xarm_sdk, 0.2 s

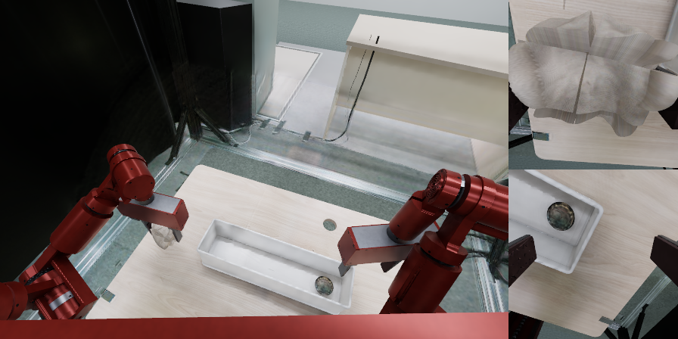R 300 -249 170, 0 0 -100, 7 -100 0, 93. L 425 244 102, -1 1 -100, -28 -96 -1, 73. Base. Camera 111 3 727, 66 -1 -75, -1 -100 0
right.set_servo_cartesian([299.8, -248.6, 169.8, -179.9, -0.1, 4.1])
right.set_gripper_position(843)
left.set_servo_cartesian([425.0, 243.8, 101.9, -179.6, 0.6, -16.0])
left.set_gripper_position(657)
base.move(0.0, 0.0, 0.0)

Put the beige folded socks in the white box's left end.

right.set_servo_cartesian([300.1, -248.6, 170.0, -179.9, -0.2, 4.1])
right.set_gripper_position(846)
left.set_servo_cartesian([425.5, 243.6, 134.9, -179.6, 0.5, -16.0])
left.set_gripper_position(631)
